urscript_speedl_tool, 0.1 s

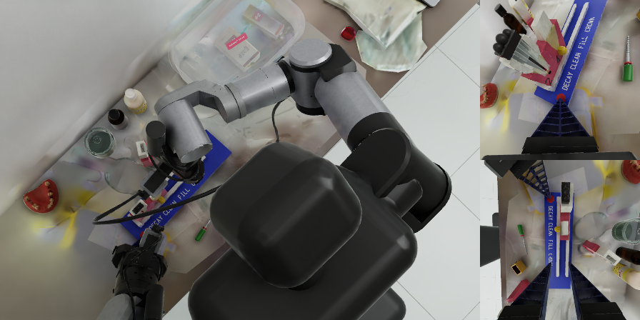R -142 1332 230, -16 97 -20, -77 0 64, 35. L -226 1411 87, -3 74 67, 90 31 -30, 0. Camera 1439, 0 98 19, 100 0 0

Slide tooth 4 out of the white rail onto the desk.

speedl(in_tool([0.048, 0.009, 0.025, 0.01, 0.05, 0.05]), a=5) # right
rq_move(164) # right
speedl(in_tool([0.000, 0.000, 0.000, 0.00, 0.00, 0.00]), a=5) # left
rq_move(255) # left
